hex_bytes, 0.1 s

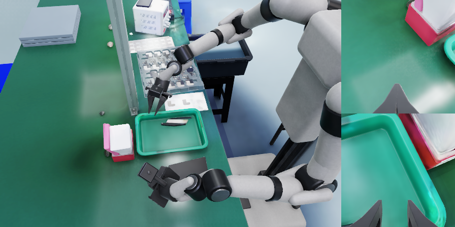R -70 738 604, -31 72 -62, -94 -16 29, 22. L -72 730 317, -67 55 49, 48 -18 86, 0. Camera 834, 0 78 63, 100 0 0

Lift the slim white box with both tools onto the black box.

7F778D7D98B579F654AF87D27C776C7CE7CA860FFF
